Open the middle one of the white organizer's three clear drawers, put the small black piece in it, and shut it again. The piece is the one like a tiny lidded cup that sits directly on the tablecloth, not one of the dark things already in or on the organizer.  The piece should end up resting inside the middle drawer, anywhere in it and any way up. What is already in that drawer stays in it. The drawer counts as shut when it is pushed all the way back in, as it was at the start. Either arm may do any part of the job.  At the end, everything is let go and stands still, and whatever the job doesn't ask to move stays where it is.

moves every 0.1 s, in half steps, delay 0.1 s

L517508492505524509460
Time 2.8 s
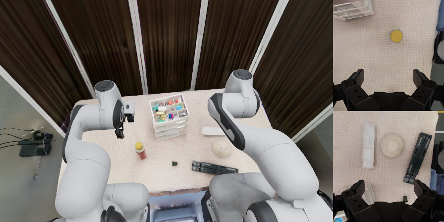C556 R566720375499600500506500400085e573637257 L441722366500600500507500400085e448637248

L532518481512546517460
L566542485518566524460
L594564485521574528468
L613582495521574528477
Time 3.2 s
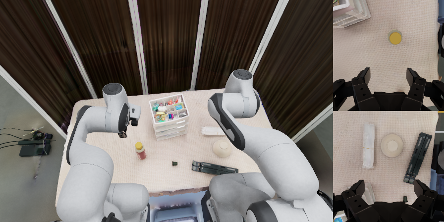C556 R566720375499600500506500400085e573637257 L447723366494600505488504401059e447639245

L620594504521572528485
L619598514517568526494
L618600522516566524500
L617604532514562524500
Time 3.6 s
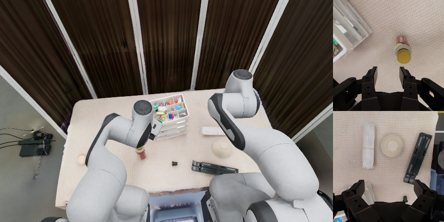C556 R566720375499600500506500400085e573637257 L466734367485597520454511412040e445639245

L619606538512560523500
L622612543510560521500
L624614545508558521500
L623616551510560521500
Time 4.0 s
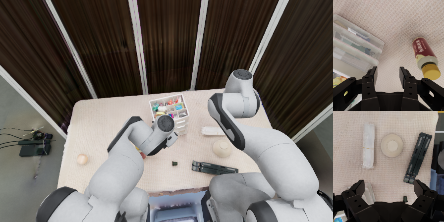C556 R566720375499600500506500400085e573637257 L483747372481592535427510433040e451634258

L625616557510562521500
L615614558508564519500
L601608557505562515500e487504748
L580582548501548506500e465510707
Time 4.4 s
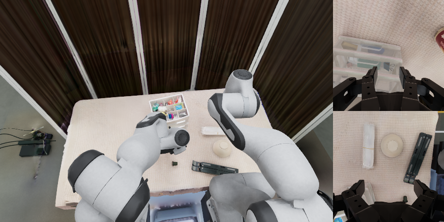C556 R566720375499600500506500400085e573637257 L496761378480585548409501460040e461631279

L558560538500530500500e462512659
L534544526498514500500
L519528514
L511514509
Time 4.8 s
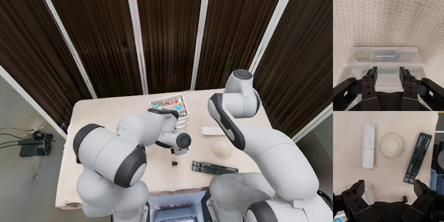C556 R566720375499600500506500400085e573637257 L504769382487585551403500476040e458631299

L505508507
L501506506
L502506502
L500506500
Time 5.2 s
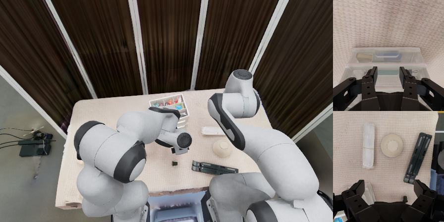C556 R566720375499600500506500400085e573637257 L505769383487585552403500476040e458632302

L500504500
hold
hold
hold
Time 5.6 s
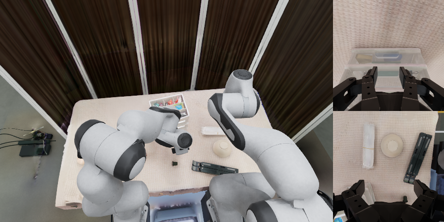C556 R566720375499600500506500400085e573637257 L505770383487585551403500476040e457632303

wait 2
L501514508
L503528514500498500500
L503528514
L504534517
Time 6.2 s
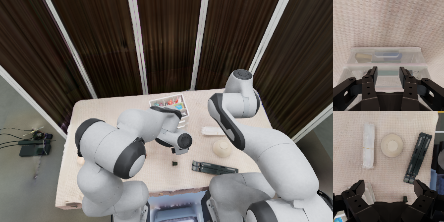C556 R566720375499600500506500400085e573637257 L505771384486584552403499476040e457632305

L506534521
L506530521
L504524519
L504520517
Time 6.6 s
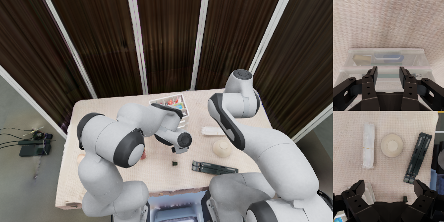C556 R566720375499600500506500400085e573637257 L505775387486584552403499475040e455634312

L502516516
L503512514
L503510514
L500508516
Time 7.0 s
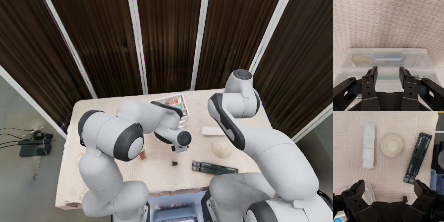C556 R566720375499600500506500400085e573637257 L505777390486585551403499475040e454636317

L501506512
L501504506
L502504502
hold
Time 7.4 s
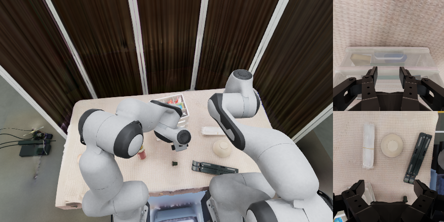C556 R566720375499600500506500400085e573637257 L504778391486585551403500474040e454637318

hold
hold
hold
L502500500500500500535
L502502502500500500535
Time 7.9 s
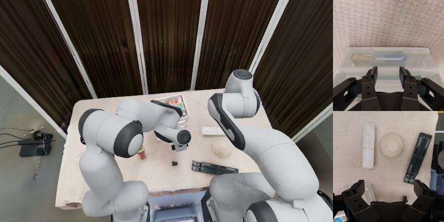C556 R566720375499600500506500400085e573637257 L505778391486585551403500475041e454637319

L502502502500500500532
L500502500500500500523
L502498496500500500521
L503492494500500500520
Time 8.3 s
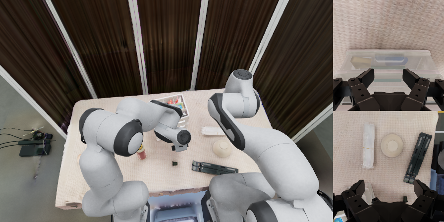C556 R566720375499600500506500400085e573637257 L505780391486585550403499475058e454638320

L506492481498500498513
L508492465
L511492447494500497500
L513492433492500497500
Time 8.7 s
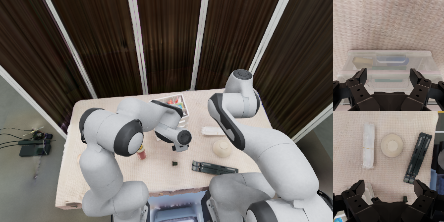C556 R566720375499600500506500400085e573637257 L506780390487585550403500475075e454637320

L510490423490498497500
L508488420490500497500
L504488424492500499500
L501488430492500499500
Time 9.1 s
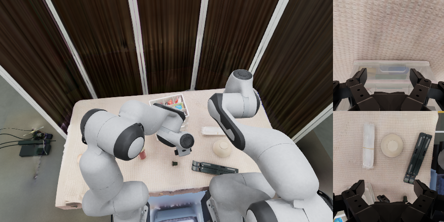C556 R566720375499600500506500400085e573637257 L509780382488587547403500475075e455636317

L498488439492500499500
L497488447492500499500
L495490455494502499500
L494490459494502499500
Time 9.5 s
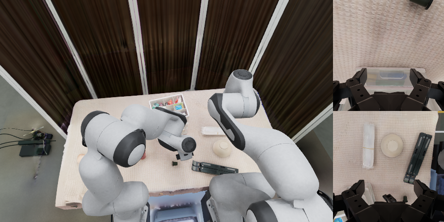C556 R566720375499600500506500400085e573637257 L511779375488588545404500474075e457635313

L494492461494504499500
L493492467494502499500
L493492467494504499500
L495492467494504499500
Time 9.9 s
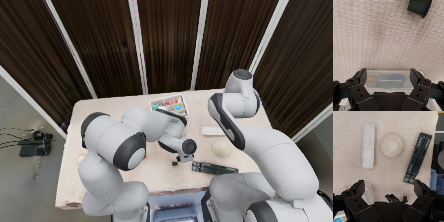C556 R566720375499600500506500400085e573637257 L511779372488589544404501473075e458634311

L495492469494504501500
L493492473
L492492479
L490494481
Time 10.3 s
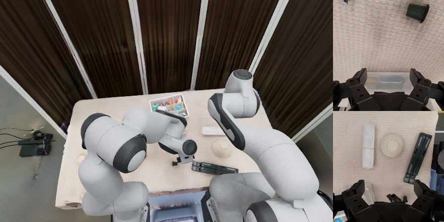C556 R566720375499600500506500400085e573637257 L512779371489589543404500474075e458634309

L490494483
L490496483
L491494485
L493494491
